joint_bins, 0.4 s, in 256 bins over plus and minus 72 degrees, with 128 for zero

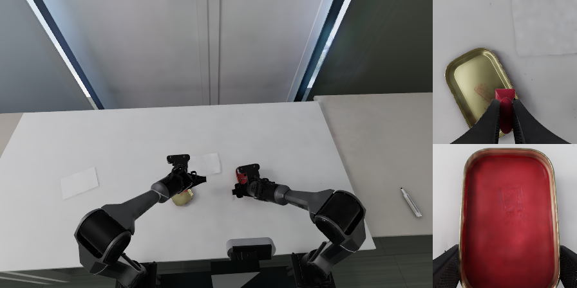R joints 42 97 -44 -40 23 70, 293 -121 43, 45 3 -89, 12 -99 3, 81. L joints -41 91 -53 24 41 -59, 302 138 105, 41 5 -91, 5 -100 -4, 11. Camera -101 38 949, 56 -3 -83, -5 -100 0

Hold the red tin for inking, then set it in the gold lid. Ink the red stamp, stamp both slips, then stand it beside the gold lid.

117 127 130 194 117 24 168 134 126 129 100 119 189 0
